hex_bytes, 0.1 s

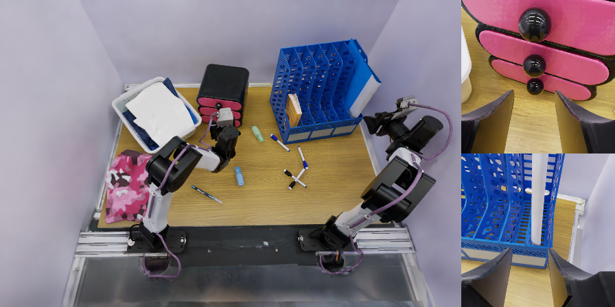R 519 744 576, -29 13 95, 96 -4 29, 42. L -42 864 629, -17 14 98, 99 -2 17, 49. Camera 962, 0 87 49, 100 0 0

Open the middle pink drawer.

8008008008008008007F182C80686F7F68057F06BC
